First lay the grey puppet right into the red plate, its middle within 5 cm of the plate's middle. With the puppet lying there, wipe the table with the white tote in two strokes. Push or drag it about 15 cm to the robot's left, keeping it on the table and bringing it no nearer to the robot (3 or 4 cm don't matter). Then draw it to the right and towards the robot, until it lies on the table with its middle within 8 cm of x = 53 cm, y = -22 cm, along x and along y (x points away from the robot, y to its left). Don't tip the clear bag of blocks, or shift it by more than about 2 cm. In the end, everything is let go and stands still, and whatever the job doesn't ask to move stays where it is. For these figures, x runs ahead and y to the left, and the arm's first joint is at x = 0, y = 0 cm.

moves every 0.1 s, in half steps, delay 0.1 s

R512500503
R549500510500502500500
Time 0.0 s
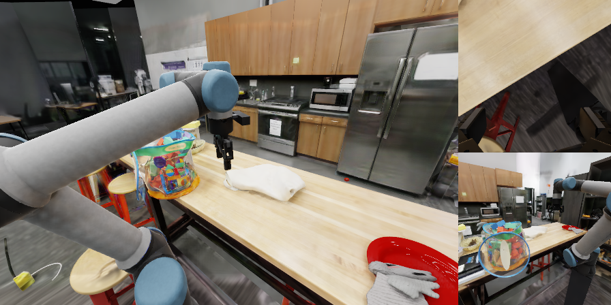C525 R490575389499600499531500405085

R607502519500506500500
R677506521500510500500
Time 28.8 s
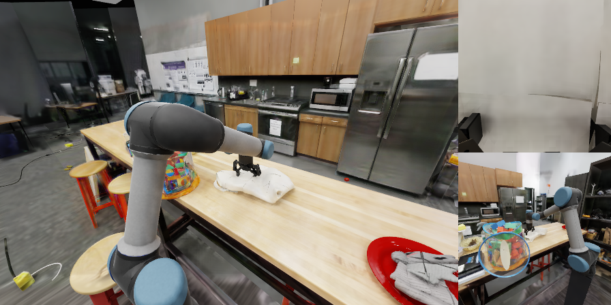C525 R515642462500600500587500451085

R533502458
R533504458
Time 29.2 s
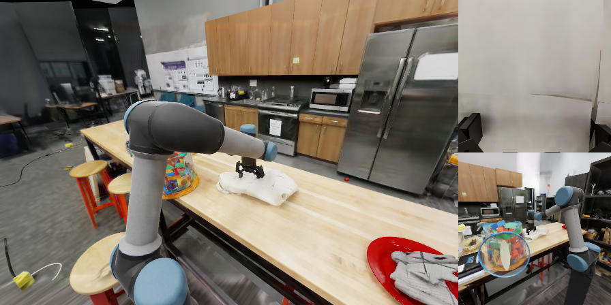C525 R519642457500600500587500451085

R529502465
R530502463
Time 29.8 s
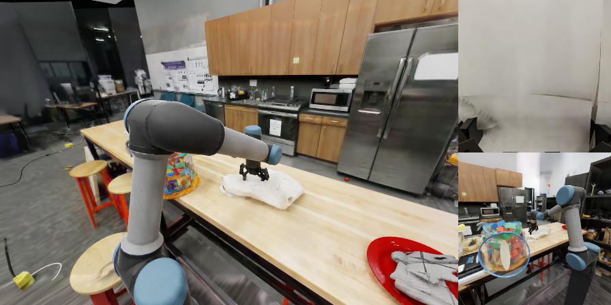C525 R523642451500600500587500451085

R533502458
R527502466
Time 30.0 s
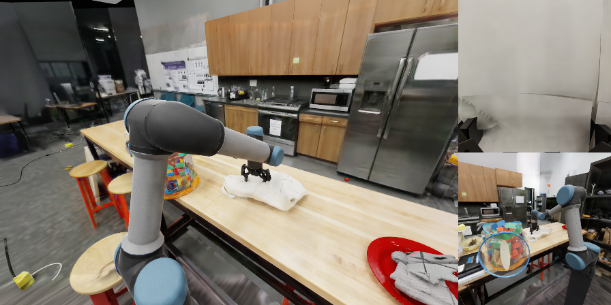C525 R525642449500600500587500451085

R527502466
R527504464
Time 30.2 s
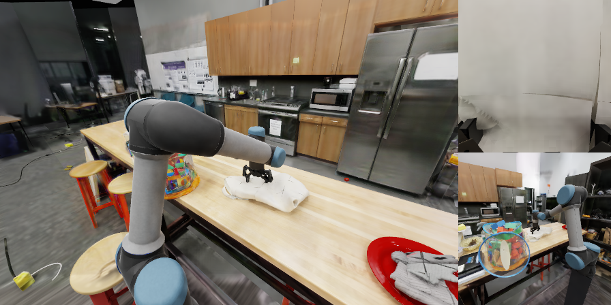C525 R527642447500600500587500451085

R530504463
R531502459
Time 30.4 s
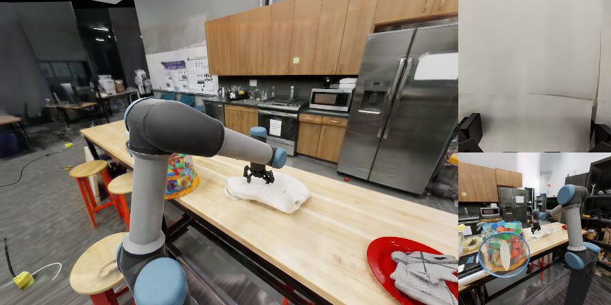C525 R528642445500600500587500451085

R533502460
R533502458
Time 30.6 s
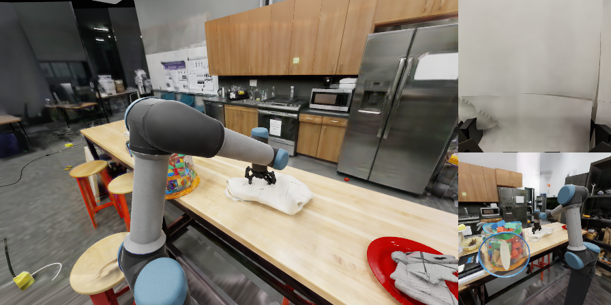C525 R530642443500600500587500451085

R533502458
R533502458
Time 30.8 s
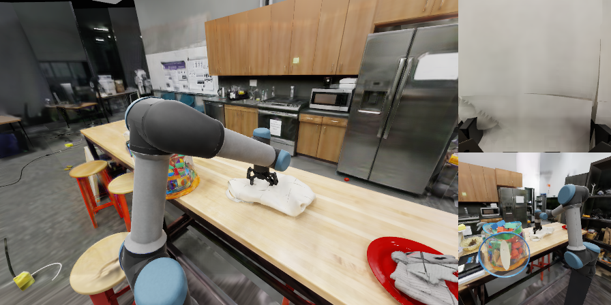C525 R532642441500600500587500451085

R527502466
R527502464
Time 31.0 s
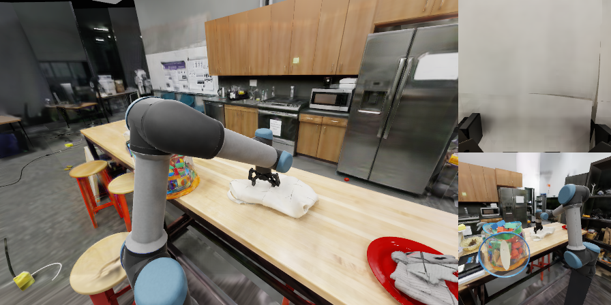C525 R533642438500600500587500451085

R527502464
R530502463
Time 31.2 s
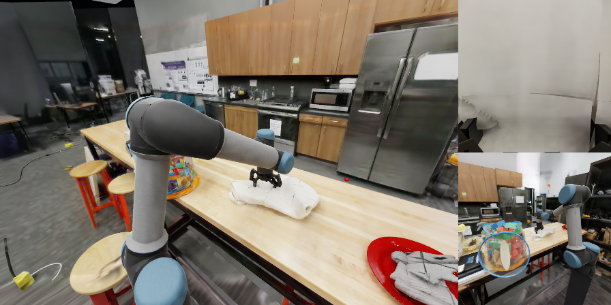C525 R535642436500600500587500451085

R531502459
R531502459
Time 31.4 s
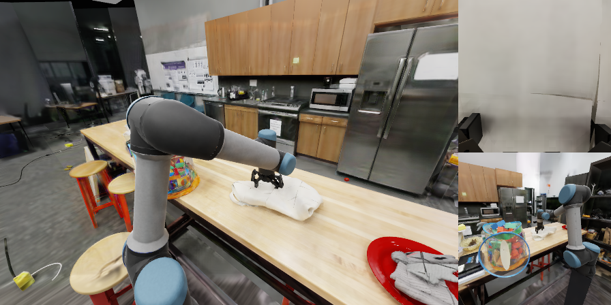C525 R537642434500600500587500451085

R533502458
R533502458
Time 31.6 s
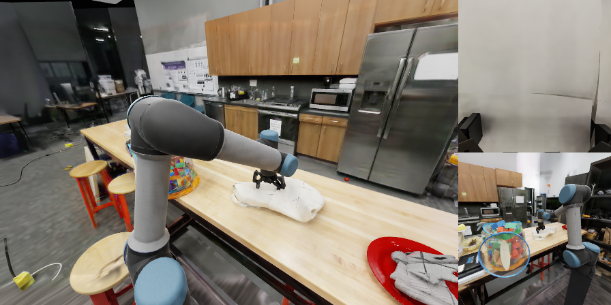C525 R539642432500600500587500451085

R533504458
R527504464
